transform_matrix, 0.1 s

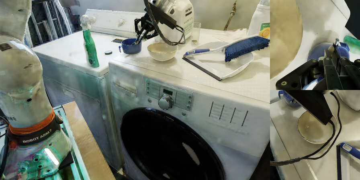R 496 237 72, -47 31 -82, -69 45 57, 10. Camera 91 -494 355, 37 74 -56, 87 -49 -7
matrix: -0.544 -0.694 -0.472 0.496 -0.839 0.446 0.311 0.237 -0.005 0.565 -0.825 0.072; gripper: 0.010

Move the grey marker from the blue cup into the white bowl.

matrix: -0.497 -0.762 -0.416 0.497 -0.867 0.414 0.278 0.222 -0.040 0.499 -0.866 0.119; gripper: 0.000
